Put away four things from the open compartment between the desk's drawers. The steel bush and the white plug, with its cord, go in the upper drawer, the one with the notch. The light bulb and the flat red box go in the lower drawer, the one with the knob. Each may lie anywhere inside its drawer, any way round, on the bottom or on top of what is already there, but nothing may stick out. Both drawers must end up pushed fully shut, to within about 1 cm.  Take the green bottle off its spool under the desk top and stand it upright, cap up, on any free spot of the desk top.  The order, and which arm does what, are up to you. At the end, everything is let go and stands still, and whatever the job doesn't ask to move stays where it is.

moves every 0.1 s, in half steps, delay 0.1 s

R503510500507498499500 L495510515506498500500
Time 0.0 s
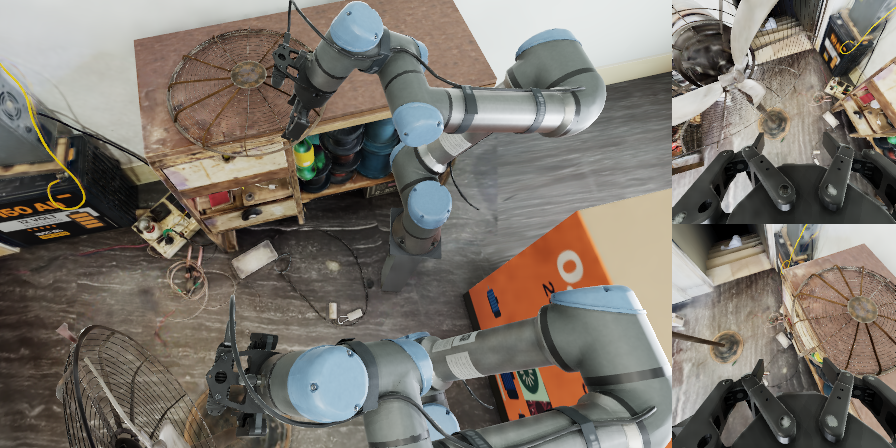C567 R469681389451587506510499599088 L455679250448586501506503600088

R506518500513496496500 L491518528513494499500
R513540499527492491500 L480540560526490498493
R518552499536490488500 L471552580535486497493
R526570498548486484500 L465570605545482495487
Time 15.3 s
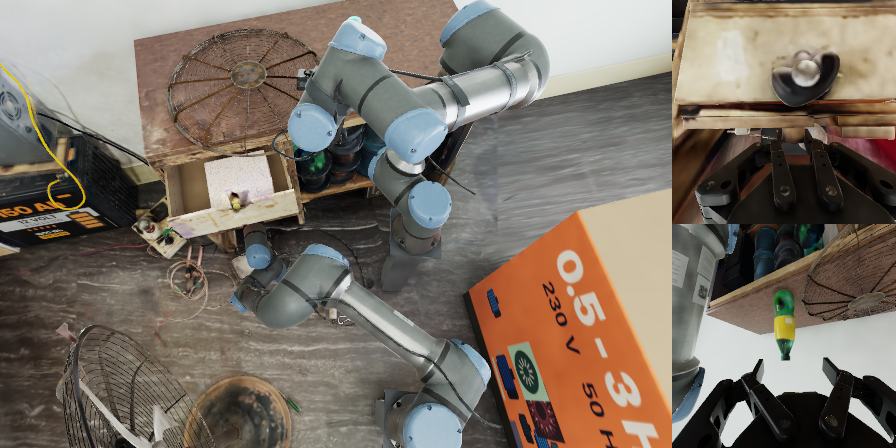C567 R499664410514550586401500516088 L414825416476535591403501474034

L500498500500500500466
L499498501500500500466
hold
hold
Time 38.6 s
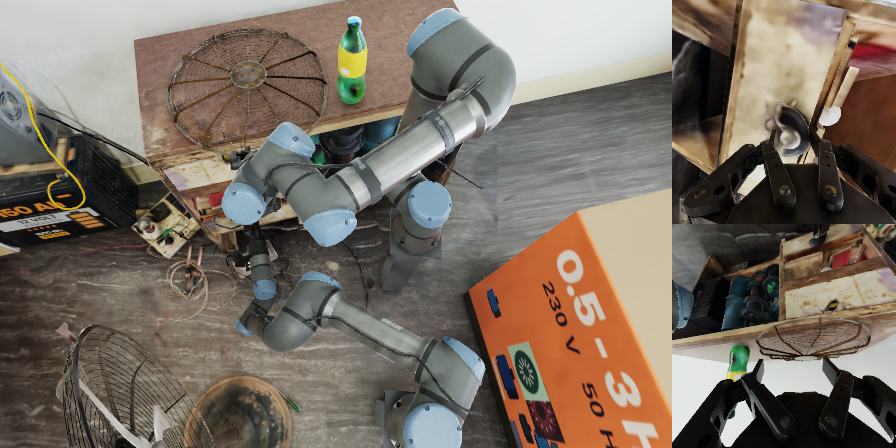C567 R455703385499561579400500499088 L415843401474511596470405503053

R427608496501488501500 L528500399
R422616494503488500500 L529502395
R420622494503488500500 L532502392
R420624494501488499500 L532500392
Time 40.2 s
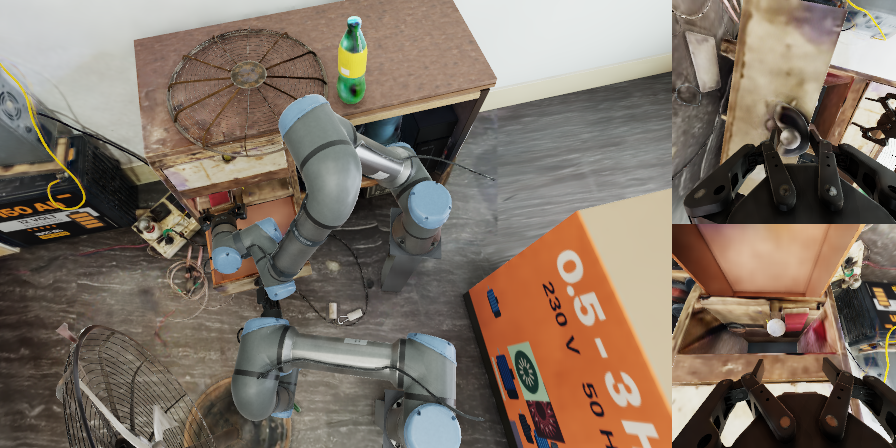C567 R401792390472553580406500466088 L432843339474511596470405503053

R462582512514500506500
R472560508513500505500
R486526503
R493512501
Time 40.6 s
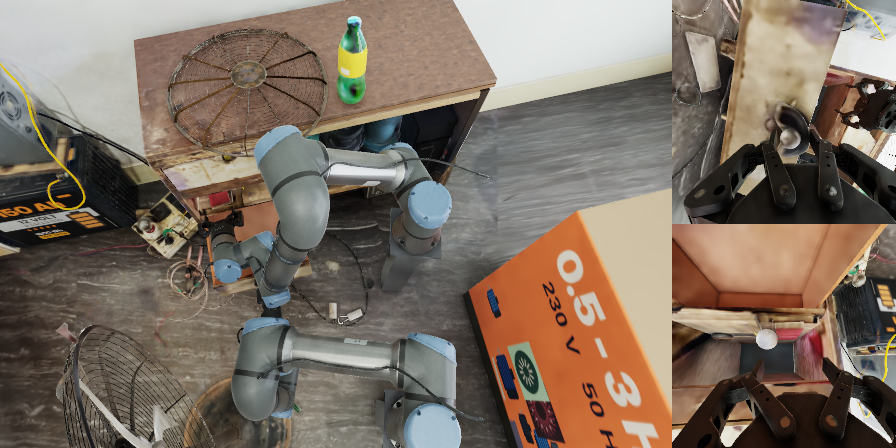C567 R395806392469545584406501465088 L432843339474511596470405503053

hold
hold
R495510513
R491520528
R480540552
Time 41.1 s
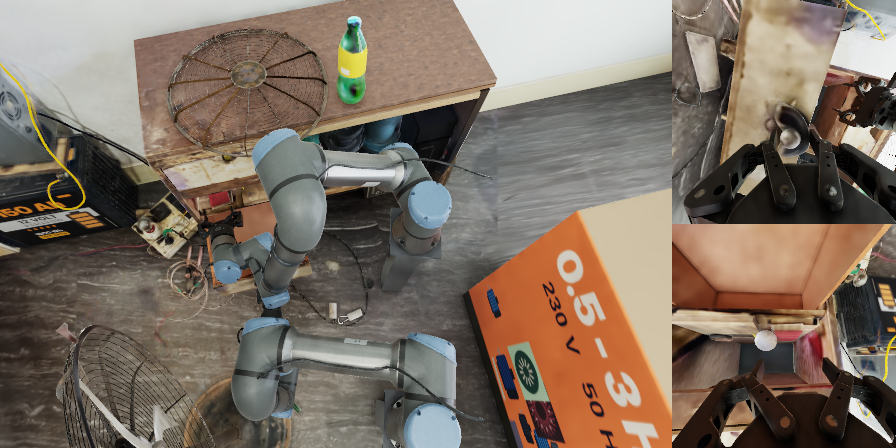C567 R394808393469545584406501465088 L432843339474511596470405503053

R475548566500502500500
R473556576
R473556576500504500500
R477552566
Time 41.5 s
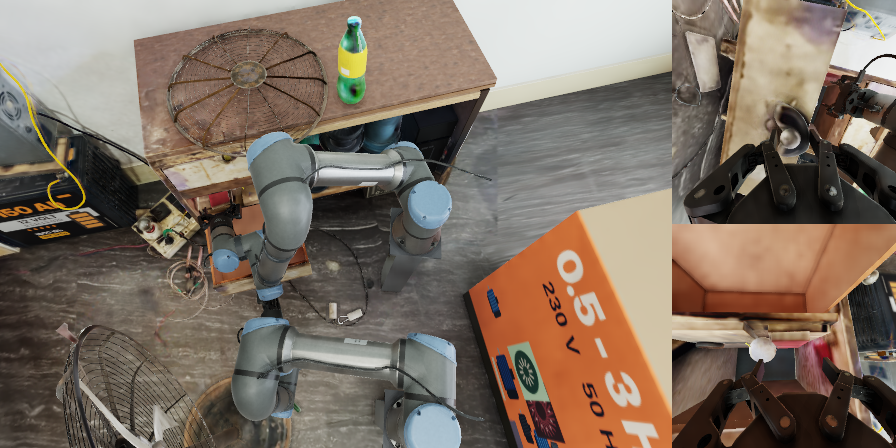C567 R390816405470545584406501466088 L432843339474511596470405503053

R479548556
R486536538
R489528529
R495514513499500501460
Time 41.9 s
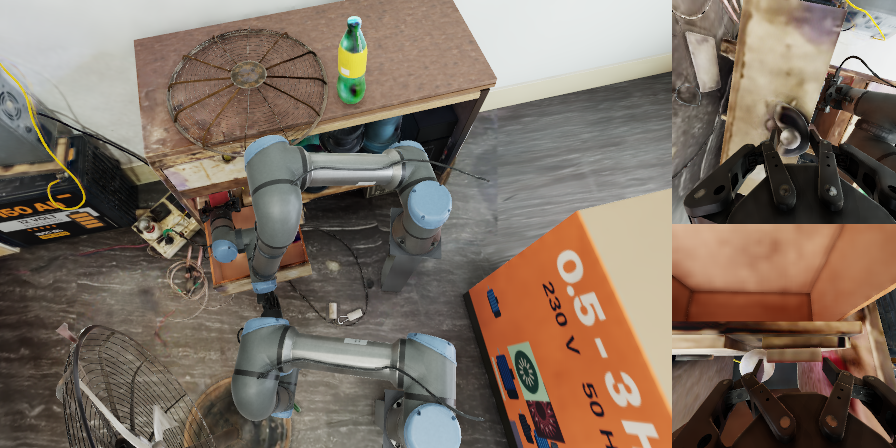C567 R387824415471545585405501467088 L432843339474511596470405503053

R497508506499500501460
R499502499500500500460
R499502499499500499460
R499502499499500499460
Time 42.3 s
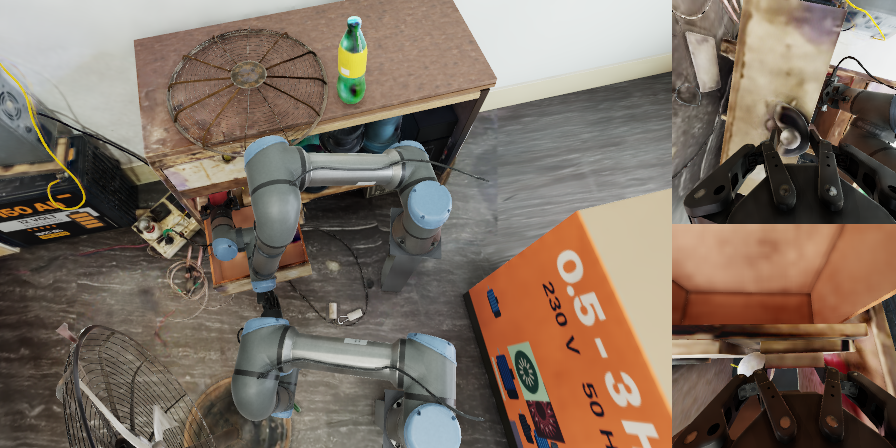C567 R386825416471545584405500467067 L432843339474511596470405503053

R499502499499500499460
R499502499500500500460
hold
R501502499500500500460
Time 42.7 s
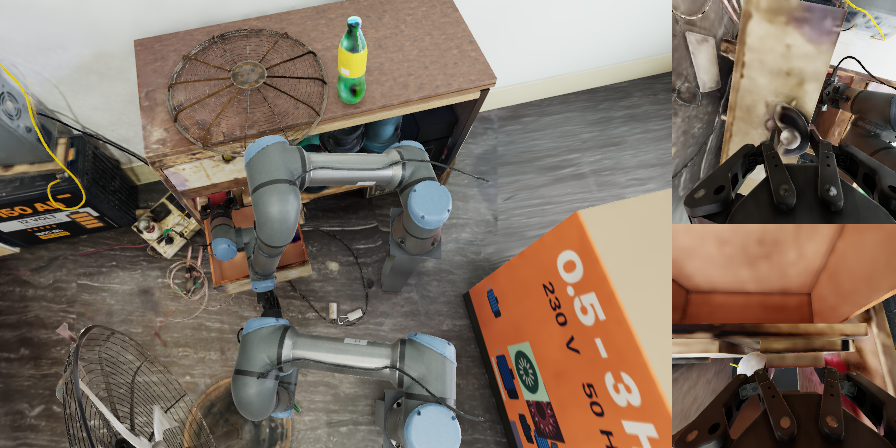C567 R386825416471545584405500468065 L432843339474511596470405503053

R501502499500500500460
R501502499500500500460
hold
R505488487
R508472476
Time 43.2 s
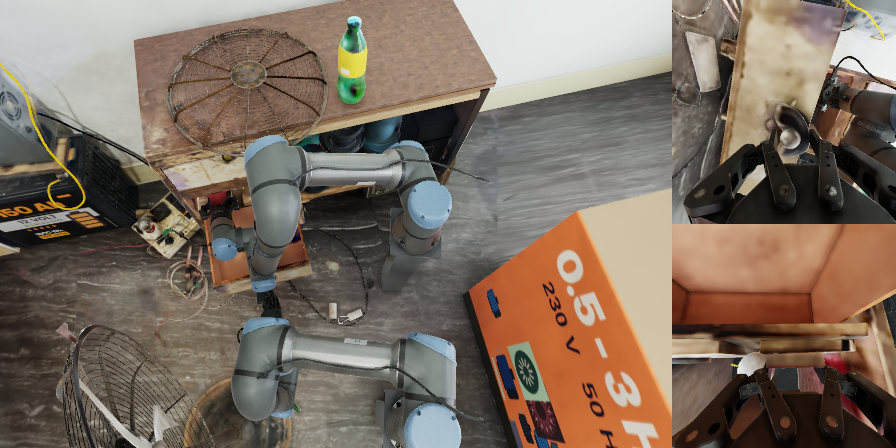C567 R386825416471545585405500468065 L432843339474511596470405503053

R524456441496490498490
R536446413496482498490
R553452382490474496490
R559458371487474495490
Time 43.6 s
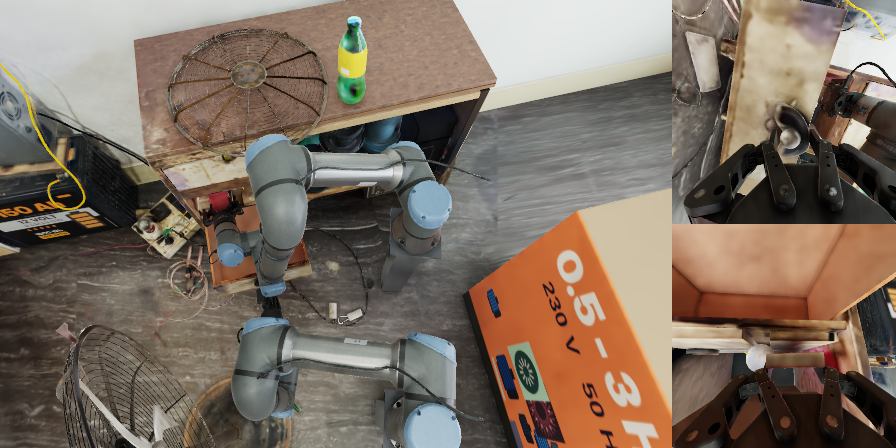C567 R392819405466547581408501461065 L432843339474511596470405503053

R564482364476480490490
R562500363471486487490
R552546395461494479490
R538580427457498478490
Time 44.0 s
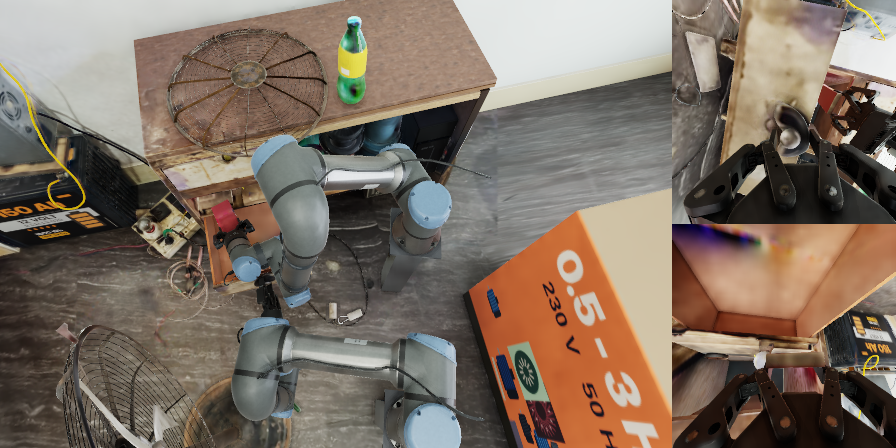C567 R403817381461562569413501450065 L432843339474511596470405503053

R513602488462500481490
R495602524472500485490
R483596555483500491490
R479588556489500494490
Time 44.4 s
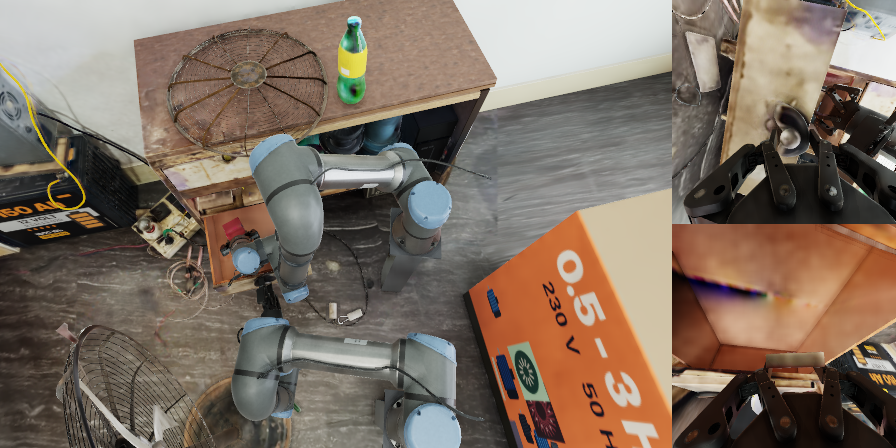C567 R406835378469579553414500449065 L432843339474511596470405503053

R478580558494500497490
R478574558
R476570559
R476568559
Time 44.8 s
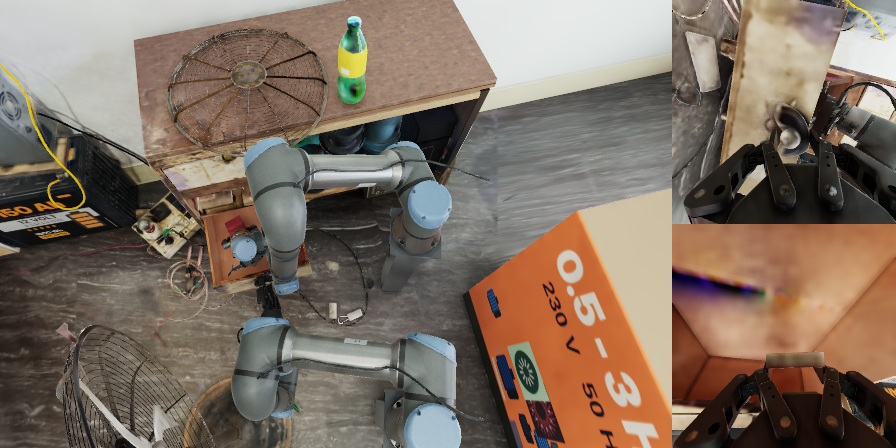C567 R402850389471582550414501449065 L432843339474511596470405503053

R479564550
R483560543
R489550532
R492544527
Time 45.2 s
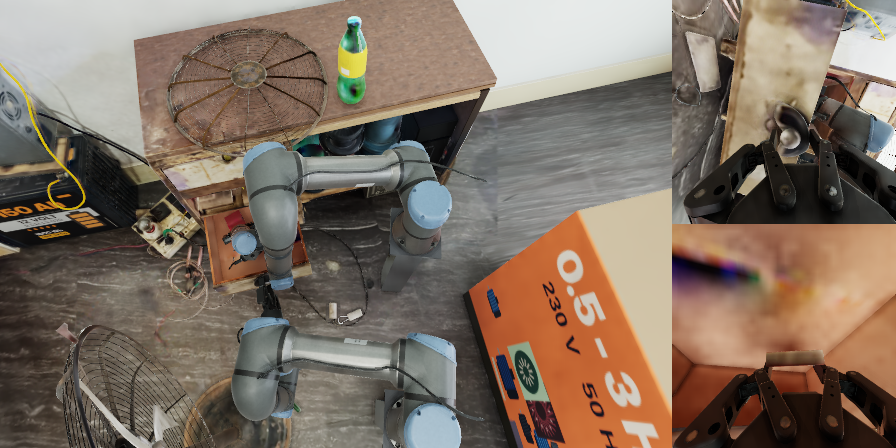C567 R399861398471582550414500449065 L432843339474511596470405503053

R494538520
R493534518
R494520511500500500524
R497508506500500500524
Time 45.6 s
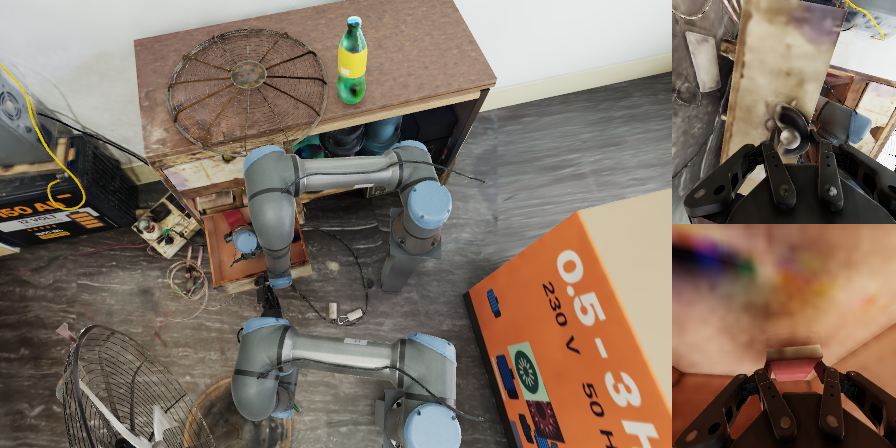C567 R398868401471582550414501449065 L432843339474511596470405503053

R499500501500500500524
R499500501500500500515
hold
hold
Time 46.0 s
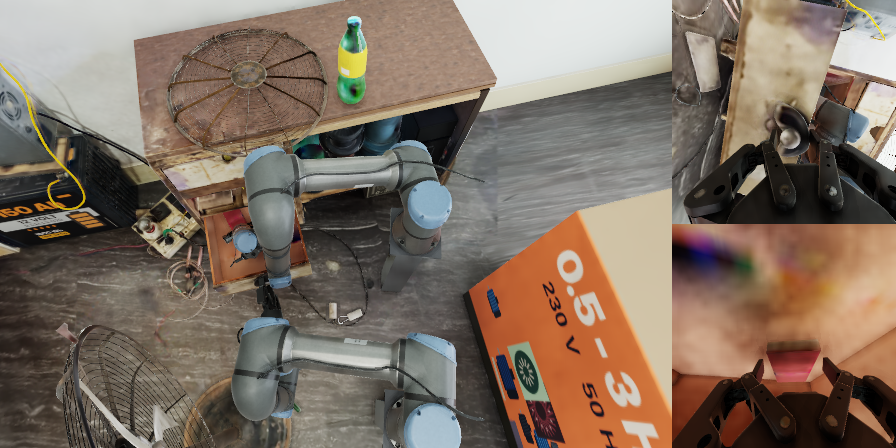C567 R398869401471582550414501449088 L432843339474511596470405503053

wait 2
R504484490
R508470479
R517434454
R521412438
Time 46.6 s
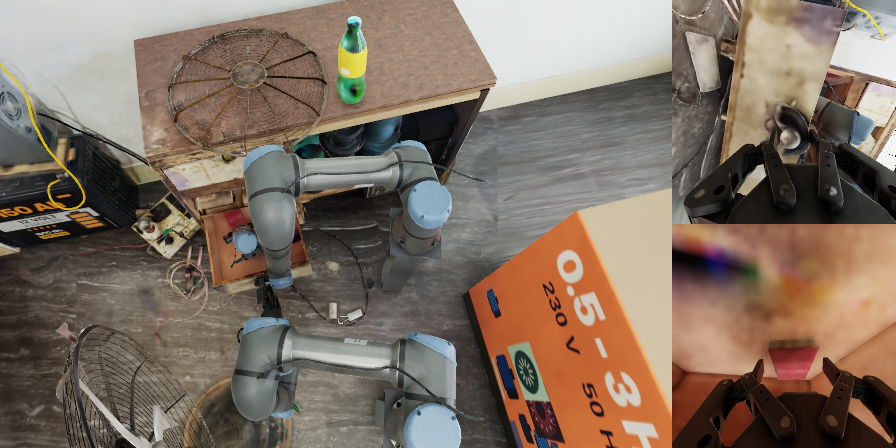C567 R399866399472582550414501449088 L432843339474511596470405503053

R527386424501502501500
R529376423503502503500
R525360440515508510500
R521352461527512513500
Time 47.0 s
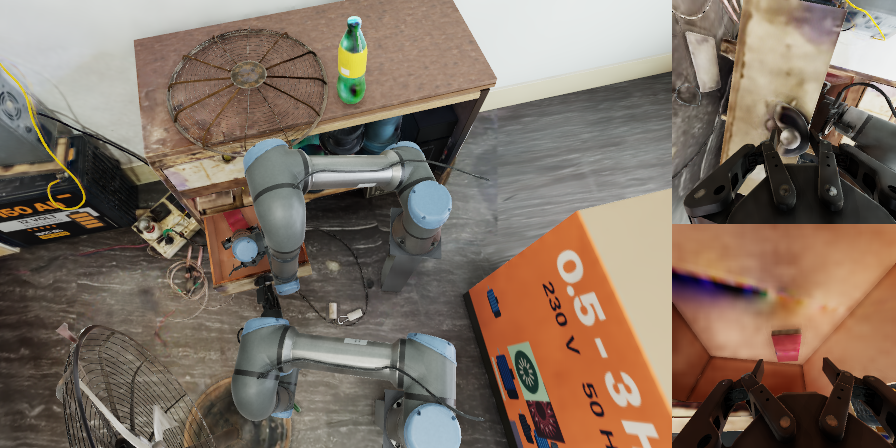C567 R404846387472581552413501451088 L432843339474511596470405503053

R510350502543522522500
R502354528552526525500
R490392576553530524500
R482426603546530517500
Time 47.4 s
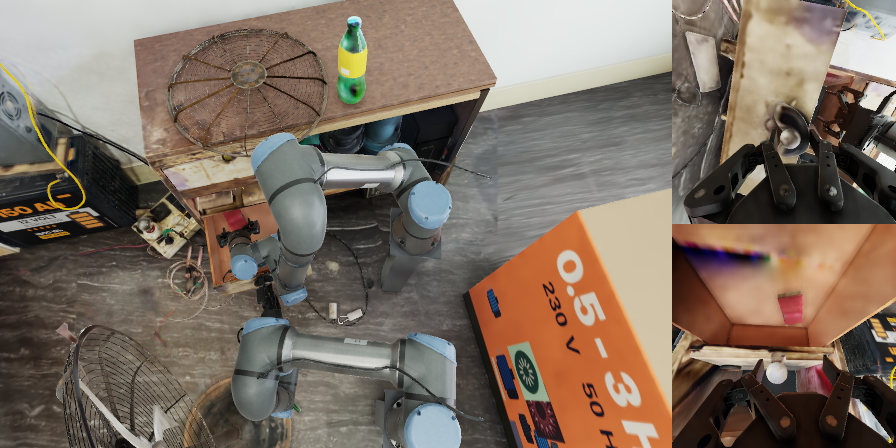C567 R407820388471560575407502463088 L432843339474511596470405503053

R478472621534528512500
R479494620527524508500
R484508593517518506500
R489504569513514505500
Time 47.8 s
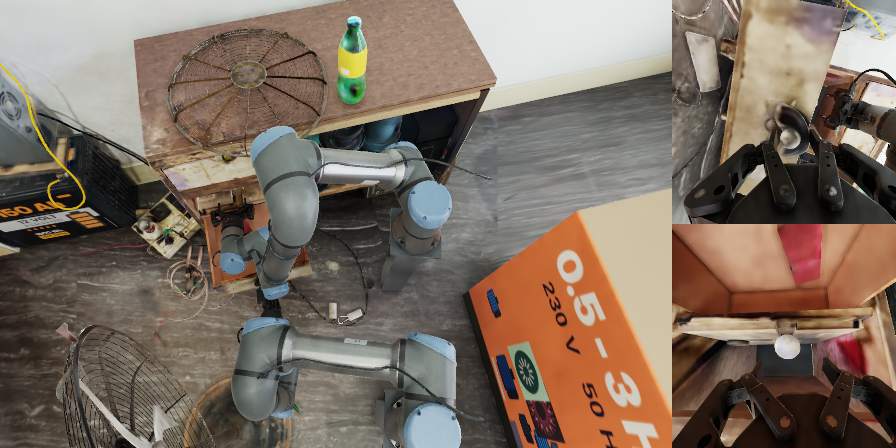C567 R403814409482540590402501480088 L432843339474511596470405503053

R496502531506506503500
R497500514
hold
hold
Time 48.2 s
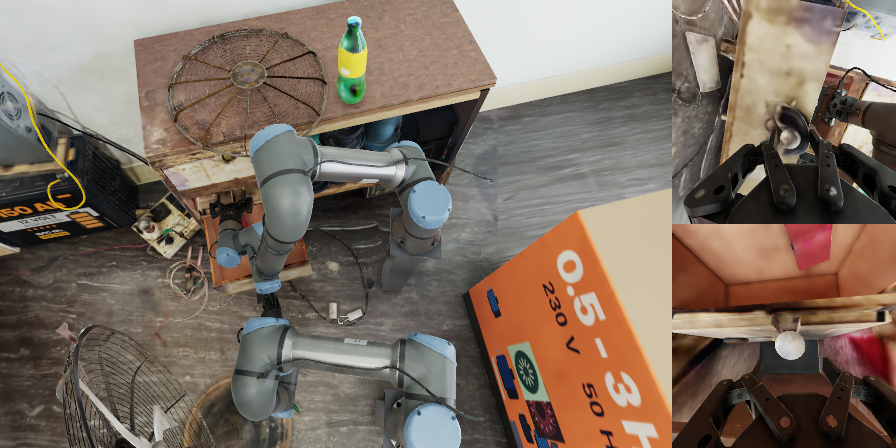C567 R402815415485536592401500484088 L432843339474511596470405503053

hold
R498504516
R494508531
R489516561
R486520575
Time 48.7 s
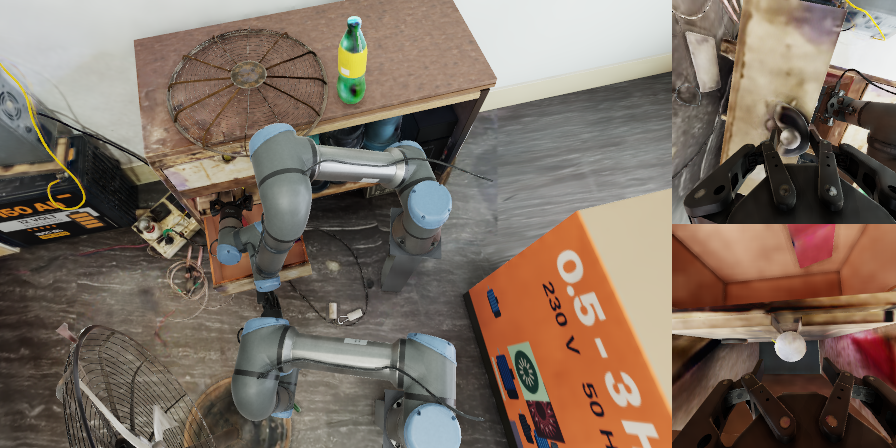C567 R401816419485536592401500484088 L432843339474511596470405503053

R488524575
R490526562
R493524542
R495522530
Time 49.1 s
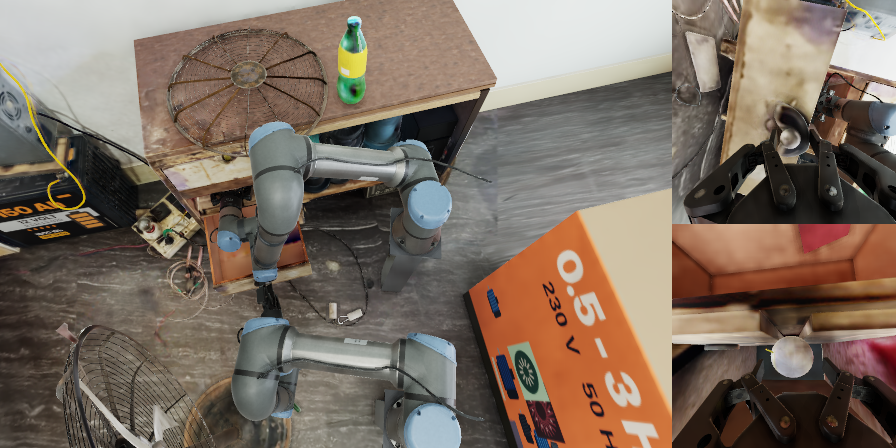C567 R399820431485536592401500484088 L432843339474511596470405503053

R498512513501500499460
R500506506500500500460
R501500501500500500460
R500500500500500500460
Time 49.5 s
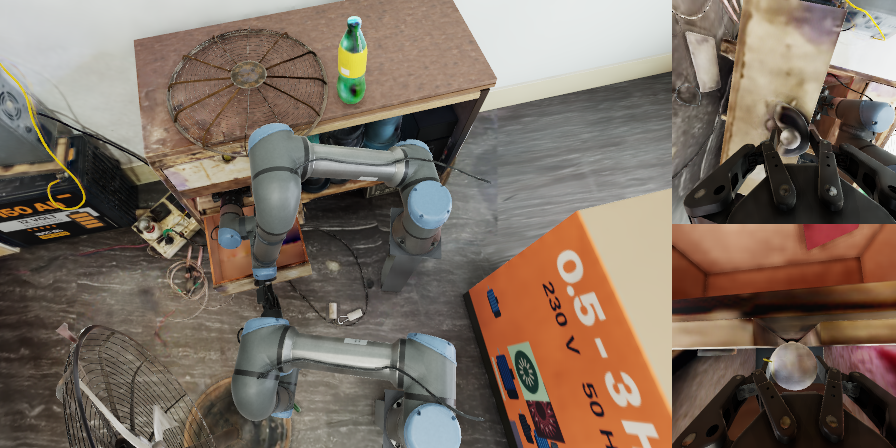C567 R398822433485536592401501484069 L432843339474511596470405503053

R501500501500500500460
R500500500500500500460
R500500500501500501460
hold
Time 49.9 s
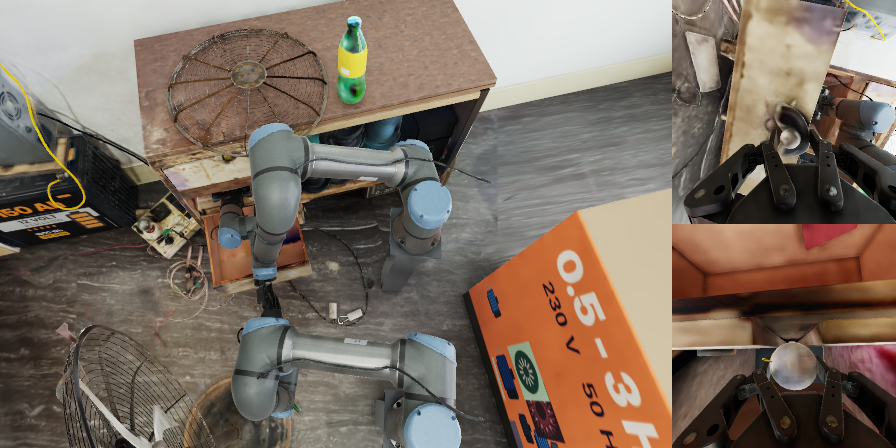C567 R398822433485536592401500484068 L432843339474511596470405503053

hold
hold
hold
R502486487
R503472477
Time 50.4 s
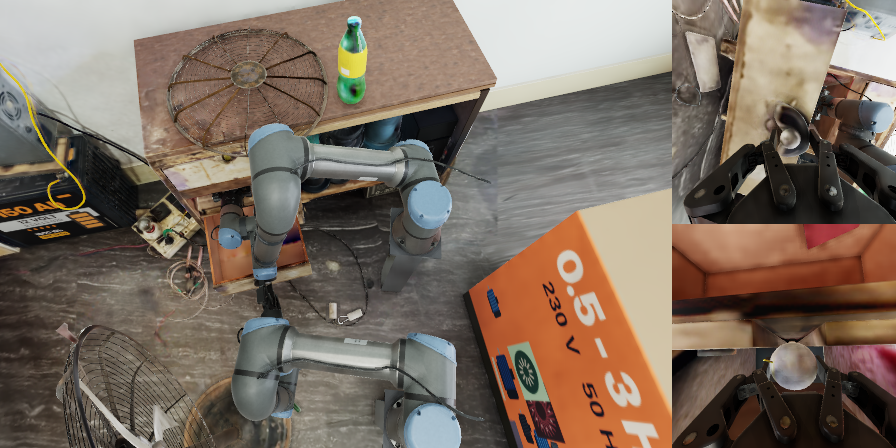C567 R399822433485535592401500484068 L432843339474511596470405503053

R515458441
R526458411497500500490
R542464379494498500490
R551470371492498500490
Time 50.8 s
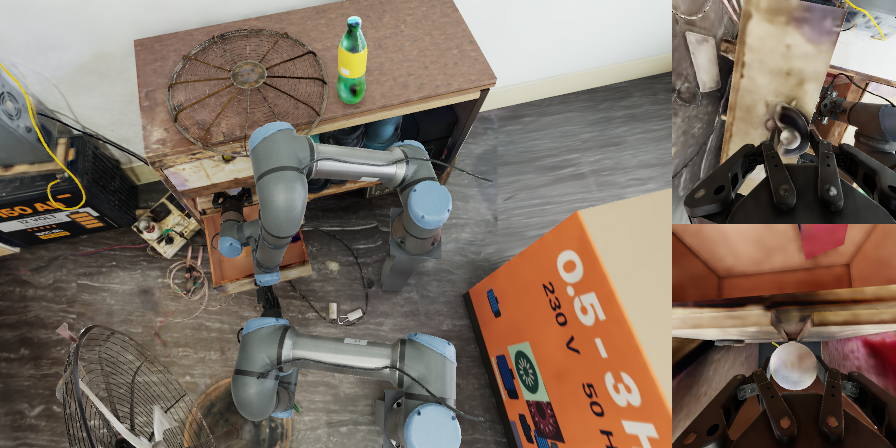C567 R402816422485536592401501484068 L432843339474511596470405503053

R564484367484498498490
R571494371477500497490
R582520386465500495490
R587538397459500495490
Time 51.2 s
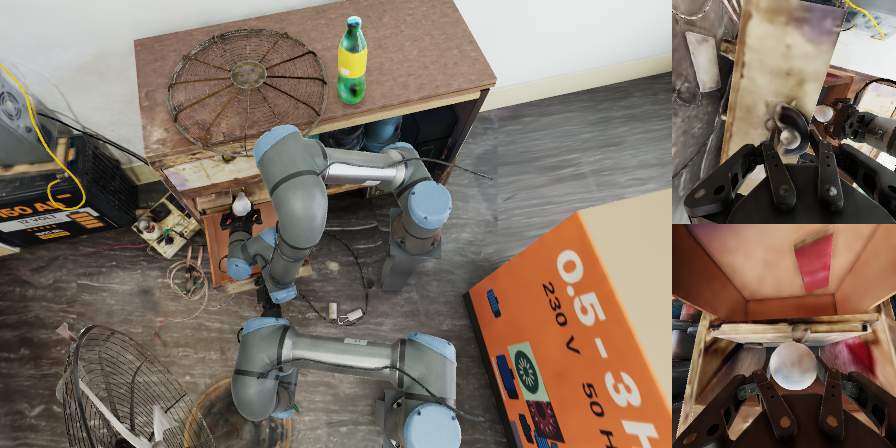C567 R414815398485546587401501483068 L432843339474511596470405503053

R576570444458500493490
R560590481461500493490
R533602526470500495490
R522600540477500497490
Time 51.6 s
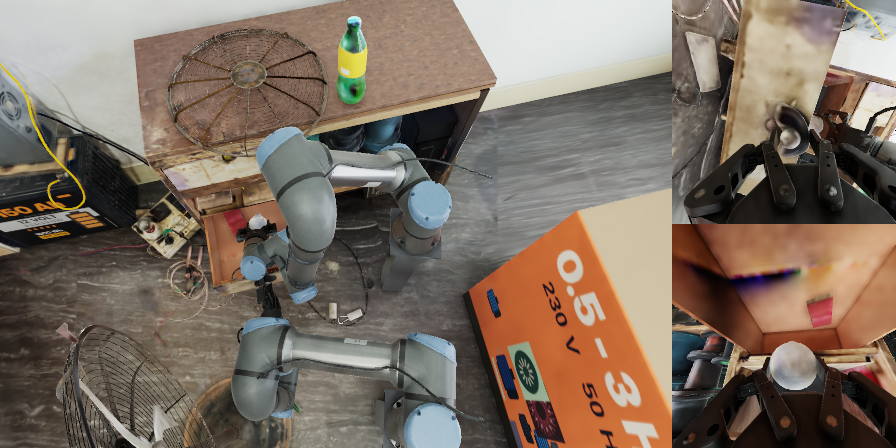C567 R427828389487568573402500483068 L432843339474511596470405503053

R506592550487500498490
R502588548490500498490
R495584547
R492580547
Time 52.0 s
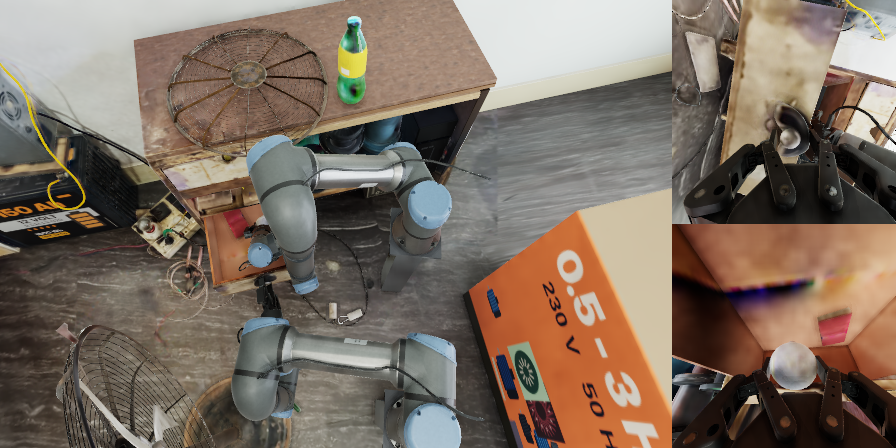C567 R429845397488574566402500483068 L432843339474511596470405503053

R489572541
R492564538
R494552528
R495544524
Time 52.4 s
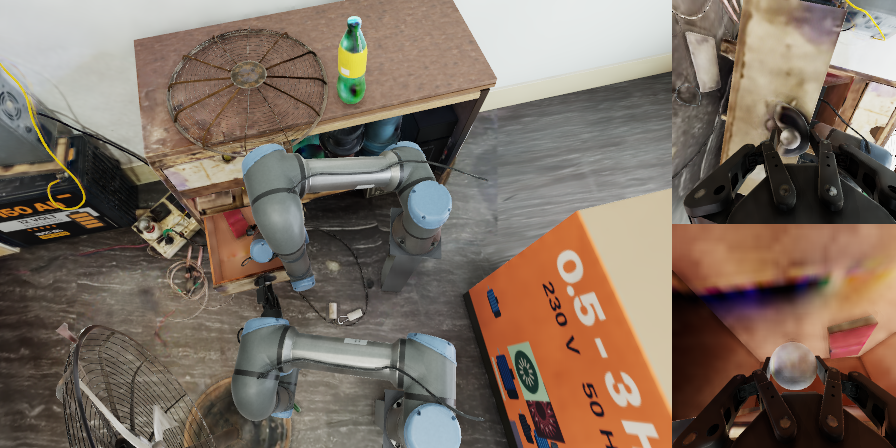C567 R427858404488574566402500483068 L432843339474511596470405503053

R497538517
R497536517
R498522510500500500520
R498510507500500500520
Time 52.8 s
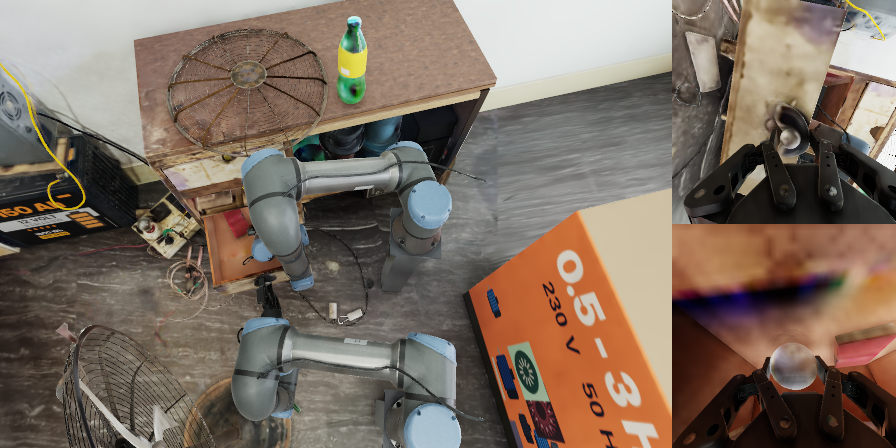C567 R426865407488574566402500483068 L432843339474511596470405503053

R500500503500500500520
R500500503500500500512
hold
hold
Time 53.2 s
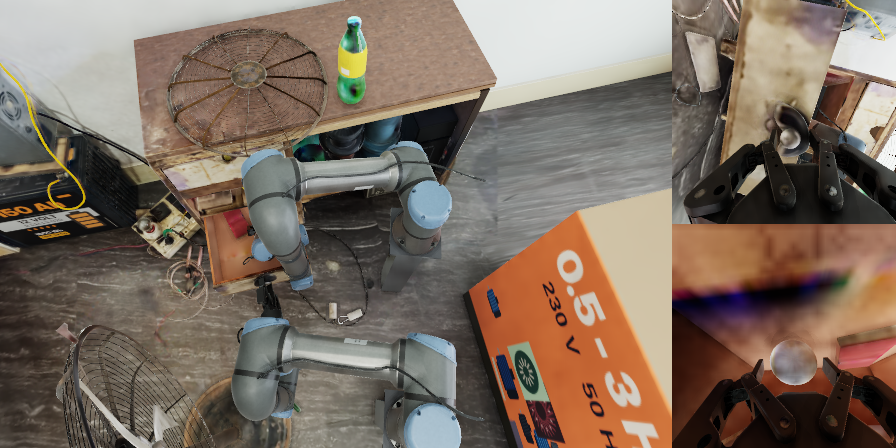C567 R426865408489574566402500482088 L432843339474511596470405503053

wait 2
R503484492
R505470482
R506434463
R508414451
R507386441
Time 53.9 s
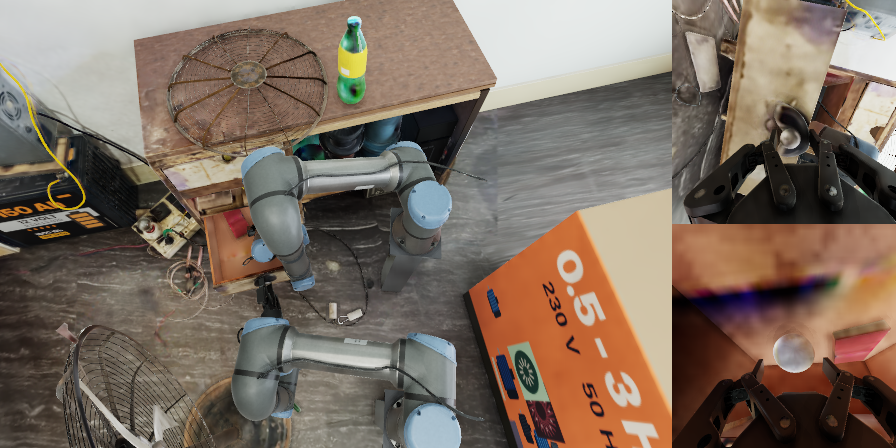C567 R427858404489574566402501483088 L432843339474511596470405503053

R506376436500496500500
R493366440500492500500
R486364445500488500500
R473364454499486501500
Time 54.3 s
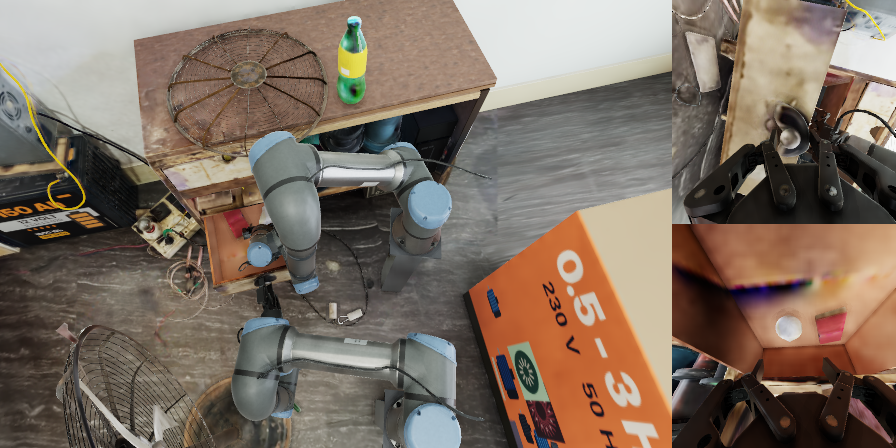C567 R428836394487574566402501480088 L432843339474511596470405503053

R470362457499484501500
R474360464500484500500 L495500518
R482358467501488501500 L492500535
R508358479501496501500 L480500572
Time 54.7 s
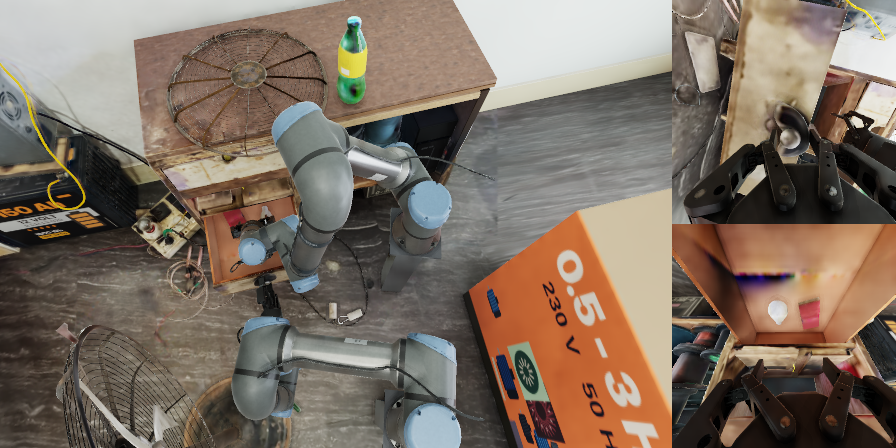C567 R423811386481574564404501471088 L432843341474511596470405503053

R527360485501502501500 L474500594
R552364494504510502500 L468500620
R562370499504514502500 L466500624
R571372504504518502500 L465500628
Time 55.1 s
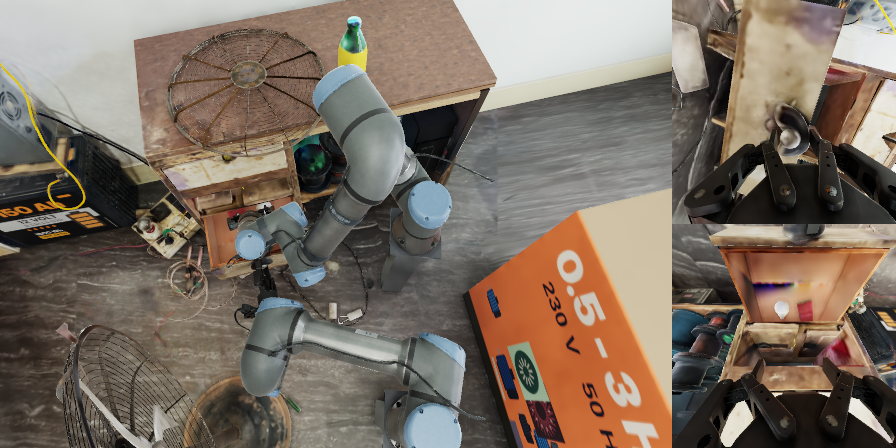C567 R429786384482573566404501473088 L427843358474511596470405503053

R571372504504516502500 L466500627
R565382504503516503500 L466500627
R558390503503514503500 L466500627
R542420501501512501500 L466500621
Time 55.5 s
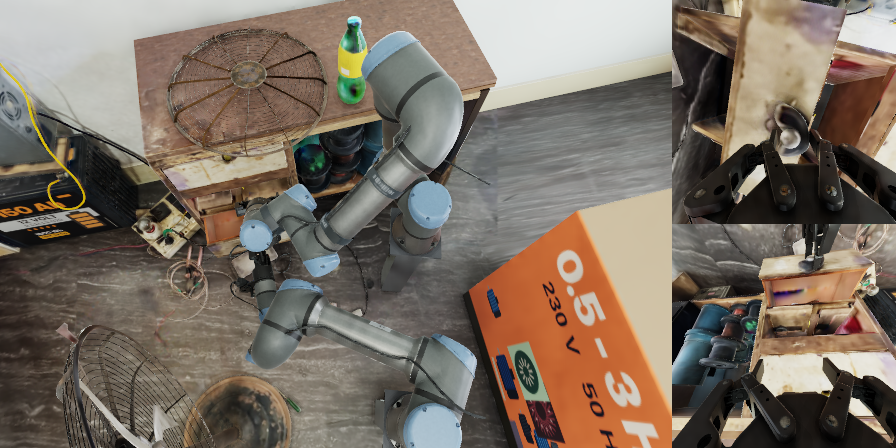C567 R442764385489571569401501483088 L421843381474511596470405503053

R530442499501508501500 L468500614
R513474499 L475500587
R504486499 L482500565
L489500538
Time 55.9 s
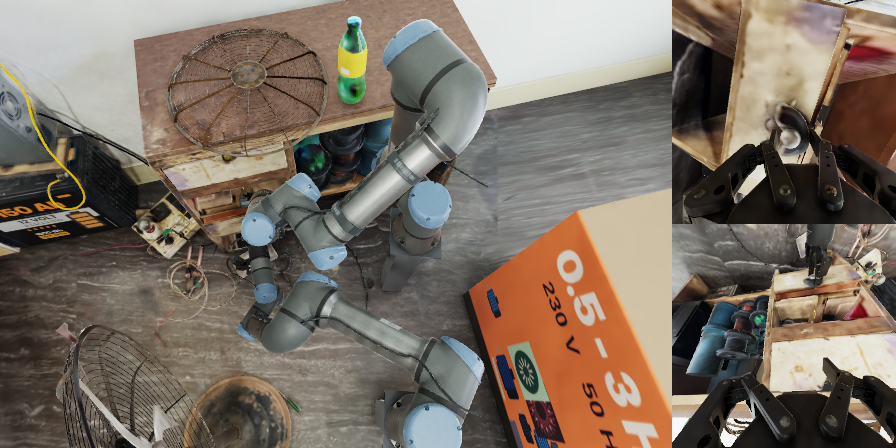C567 R447755386492570571401500488088 L415842400474511596470405503053

L492500530
L497500514500500500516
L498502507500500500516
L499500501500500500516
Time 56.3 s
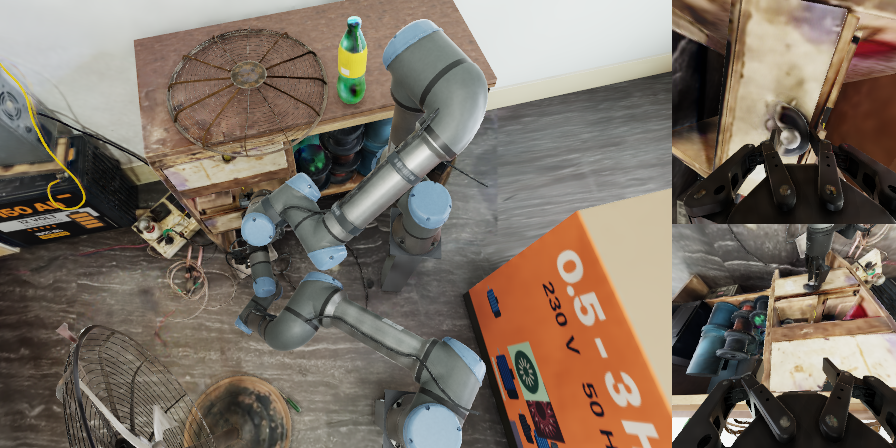C567 R447754386492570571401500488088 L414842405474511596470405503056

L499502501499500499509
hold
hold
hold
